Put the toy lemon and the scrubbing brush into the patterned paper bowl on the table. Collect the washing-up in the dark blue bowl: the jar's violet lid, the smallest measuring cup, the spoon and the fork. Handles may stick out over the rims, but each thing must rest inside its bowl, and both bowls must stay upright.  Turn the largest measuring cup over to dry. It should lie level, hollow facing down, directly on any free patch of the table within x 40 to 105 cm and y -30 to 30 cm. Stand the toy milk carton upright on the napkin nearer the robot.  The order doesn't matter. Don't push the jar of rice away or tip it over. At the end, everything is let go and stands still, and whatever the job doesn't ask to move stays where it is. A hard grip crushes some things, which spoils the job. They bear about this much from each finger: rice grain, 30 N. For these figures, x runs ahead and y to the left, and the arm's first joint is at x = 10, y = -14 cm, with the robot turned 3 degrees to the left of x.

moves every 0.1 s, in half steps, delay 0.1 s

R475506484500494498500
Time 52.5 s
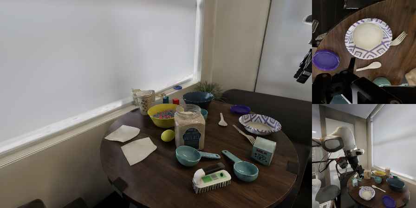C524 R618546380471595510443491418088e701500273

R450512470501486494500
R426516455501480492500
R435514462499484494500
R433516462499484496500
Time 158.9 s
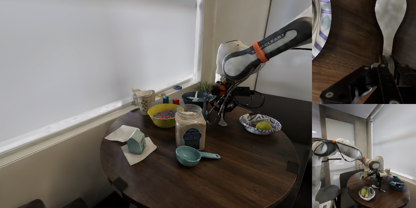C524 R574598420499600500404499530010e642490330

hold
hold
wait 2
R498488500
R498474500
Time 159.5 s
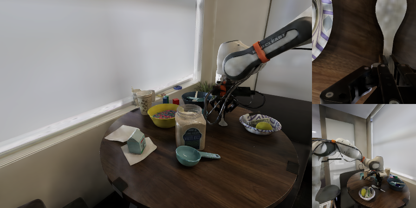C524 R574598420499600500404499529010e642490330

R498448500
R500422502
R502396502
R501380504
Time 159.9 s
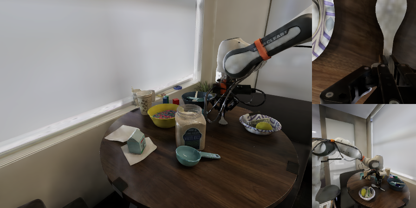C524 R574592419499600500404499529010e643489328

R501406504
R501438506
R503468506
R501484508
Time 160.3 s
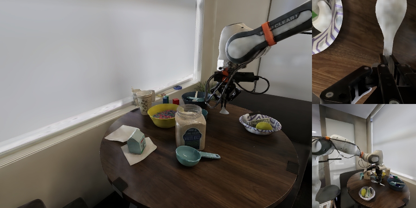C524 R574583419498600500404498528010e646488326

R501486508
R500486510
R498490511
R498496511
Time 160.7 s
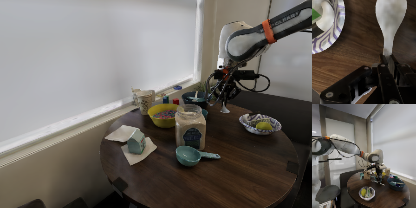C524 R574580419498600499404499529010e646488326

R499502508
R501504504
R502502502
hold
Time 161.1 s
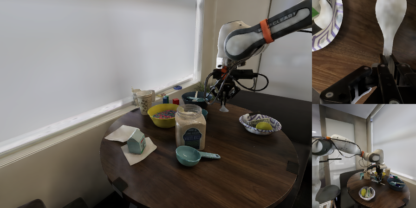C524 R574581420499600499404499529010e645488326

hold
hold
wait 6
R494490525506502497490
R489480555512502496490
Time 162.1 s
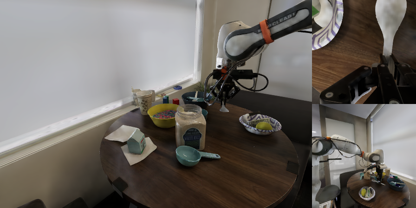C524 R574581421500600500404500528010e645488327

R480474578517504493490
R475480595519504493490
R470488604519504493490
R467494607517504493490
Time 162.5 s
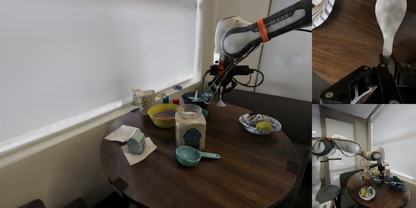C524 R573575431503599510404500529010e642490330

R466498611519504493490
R464498613519504493490
R462498614519504493490
R460496614521504492490
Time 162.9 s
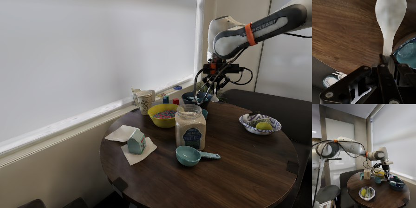C524 R570573444506598518405501531010e637494335

R460494614521502492490
R461496606519502493490
R463510595517502493490
R466522587515502493490
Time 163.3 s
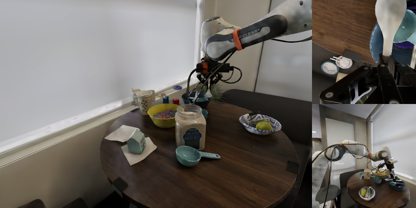C524 R567571460510595528405501532010e630501343

R472524563511502494490
R477536544508502497490
R480542528
R483544521
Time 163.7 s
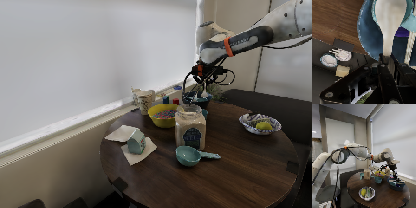C524 R565574466513594531406502533010e626505347

R485536517
R486532516
R486530514506498501490
R488530512506498501490
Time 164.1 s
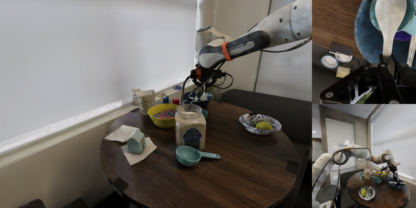C524 R565578467514594531406503533010e625507348

R487534510
R489530508
R491532506
R493532505
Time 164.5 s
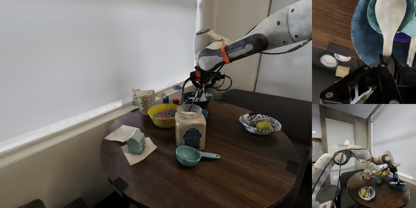C524 R564580467514594532406503533010e624508349

R493528505
R492524503
R492520503
R492518503
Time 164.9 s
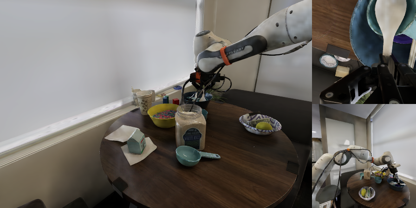C524 R564582468514594532406503533010e624508349

R492518503
R492518503503498504515
R494516501502500502515
R496512501500500502515
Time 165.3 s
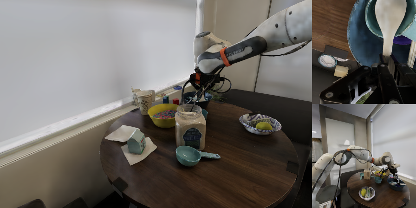C524 R563583468513594533405502533011e624508349

R498506498500500502514
hold
hold
hold
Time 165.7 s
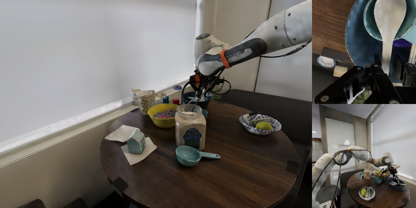C524 R563584468513593533405501532025e624508349

hold
hold
hold
hold
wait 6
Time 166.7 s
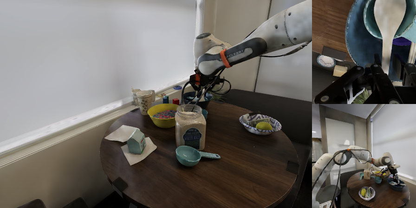C524 R563584468512593534405501533025e624507348

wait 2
R493468481
R488434465498500500500
R478426441494502501500
R473430421490504502500
R473448421488504502500
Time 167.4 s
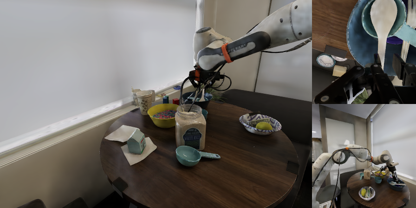C524 R561576464511594533405500532025e625505346

R472470417486504502500
R472488413486504502500
R473496409485506505500
R480498428488506502500
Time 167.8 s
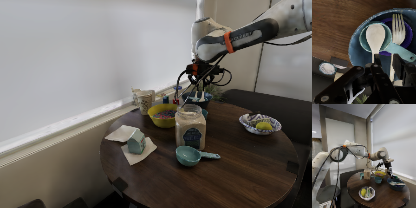C524 R554571450509596527406499534025e626501341

R481496424488506502518
R480494418486506502518
R475494409485506505515
R481494424488504504506
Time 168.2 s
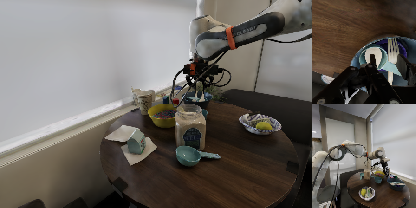C524 R550570439507598521407499536044e627499337

R481492422488504502500
R480494418486506502500
R475492409485506505500
R480494426488506502500
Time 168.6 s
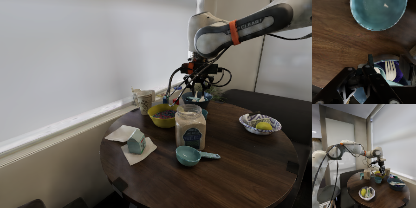C524 R546569429505599516407499537044e628497334

R479492424488506502500
R479492420488506502500
R476492415487506504500
R482494428488504502500
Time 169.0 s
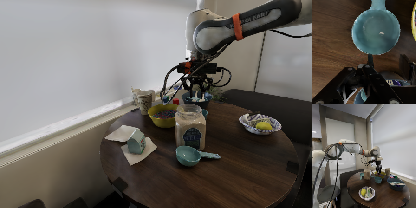C524 R540568417503600509408499539044e629495331

R485494436490504502500
R489494445490504502500
R490494451490504502500
R493494457492504501500
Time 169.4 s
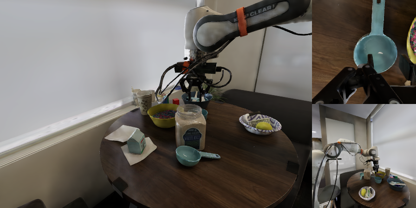C524 R538568409501600505408499540044e630494329

R494494463494504501500
R495496468494504499500
R497496472496504499500
R498496474
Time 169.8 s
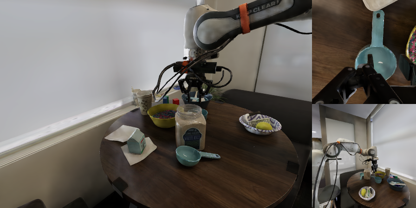C524 R536567404500600502409499541044e630493328

R498496476496504499500
R496496476496504499500
R499496480
R502496486
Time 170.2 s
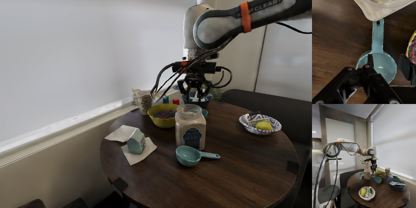C524 R535567401499600501409499542044e630493327

R503496491
R505496493
R505496495
R503496495
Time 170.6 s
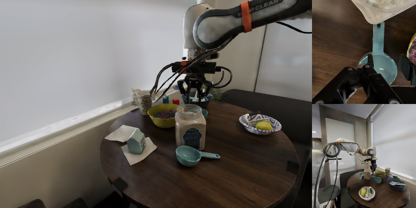C524 R535567400500600500409500542044e630493327

hold
hold
hold
hold
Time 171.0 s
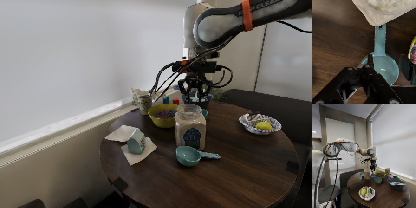C524 R535567399500600500409500543044e631493327

R499500504
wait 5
R498526502
R498552502
R498576502
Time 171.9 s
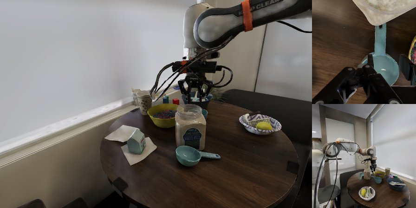C524 R536568399501600499410501543044e630493327

R495590505
R495590505
R495584505
R495568505
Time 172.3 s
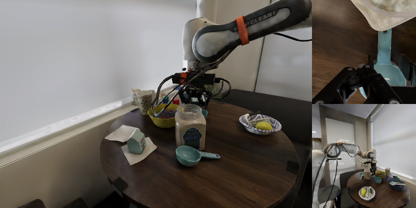C524 R536579399502600499410502543044e629494328

R496556503
R496542503
R496532503
R494522503
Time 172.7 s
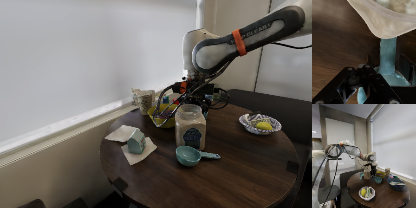C524 R536586399502600499410502543044e628495329

R495516505
R495512505
R495512505
R495512505501500506460
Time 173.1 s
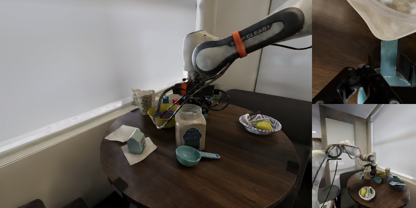C524 R536587399502600499410502543044e628495329

R494512503501500506460
R496510503501498504460
R498506502500498502469
R500502500500498500477
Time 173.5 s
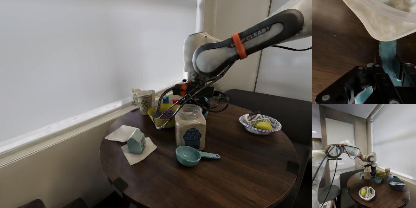C524 R535588399500600499410500543022e628495329

R500502500500498500478
R500502500500498500478
hold
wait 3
R502492500
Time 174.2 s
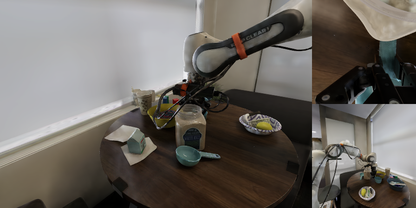C524 R535588400500600499410500543022e628495329

R500484500
R502464500
R502446500
R502446500
R504454497
R506466497
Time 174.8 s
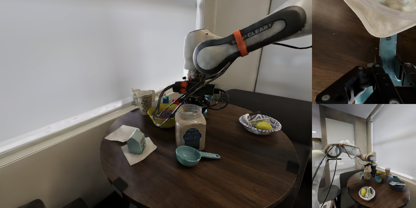C524 R534584400498600500409498542022e629494328

R506474497
R506478497
R506478497
R504480497
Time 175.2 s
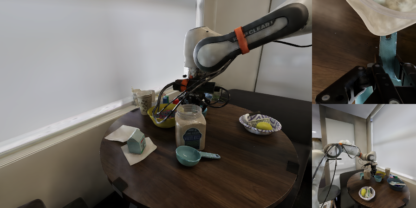C524 R535583400499600500409499542022e629494328

R502486500
R502494500
hold
hold
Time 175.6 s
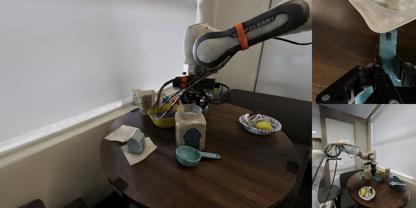C524 R535581400500600499409500542022e629494328

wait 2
R524502498502490500490
R550504496502480500490
R568506493502468498490
R580506491504462497490
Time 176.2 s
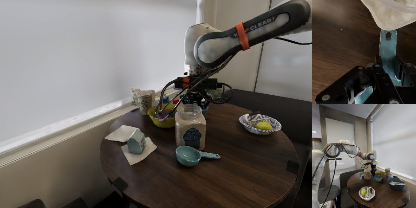C524 R539582399501600498406501535022e631493327

R578506491504458499490
R576510492506454499490
R570512495508452499490
R564514498510454500490
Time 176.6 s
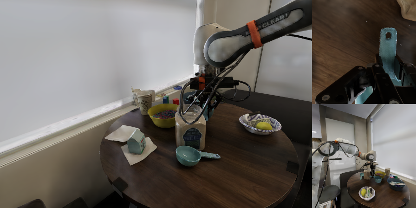C524 R548582398503600497401503515022e637490324

R551512500510464500490
R543514501510470500490
R539514502508474501490
R533514505508476501490
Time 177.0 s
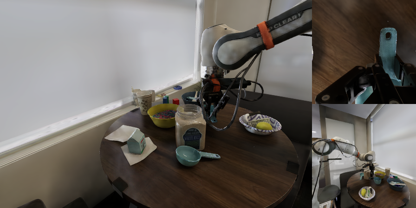C524 R554584396503600498400503499022e641488322

R528516508508482501490
R522518509510486500490
R516518510510490500490
R511518508509492503490
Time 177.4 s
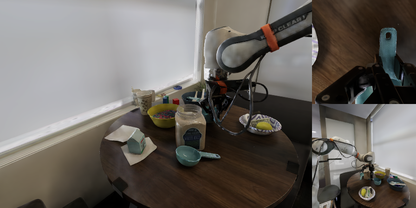C524 R557586396504600499400504492022e642487321

R510518509509494503490
R508512509509496503490
R508508511508496501490
R508504511508496501490
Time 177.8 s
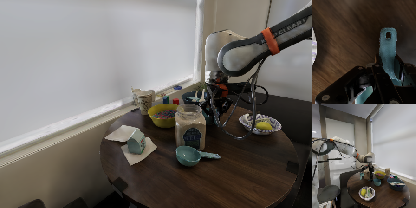C524 R557588396504600499400504491022e642487321

R508504511508496501490
R508504511508496501528
R508504511508496501528
R507502507506498501528
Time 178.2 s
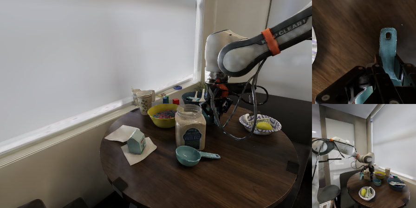C524 R557588397504600500401504490026e642487321

R505502503504498501519
R502500500502500502511
hold
hold
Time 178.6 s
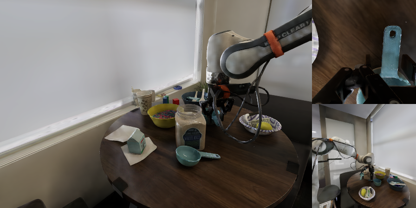C524 R558588397503600503401503490050e643487321

hold
hold
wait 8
R498500498514500502500
R498500498529500503500
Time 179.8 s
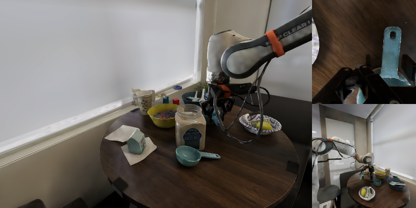C524 R558588398503600503401503490050e644487320

R501500492539500504500
R505498481543500505500
R508496474546500507500
R510494476546500509500
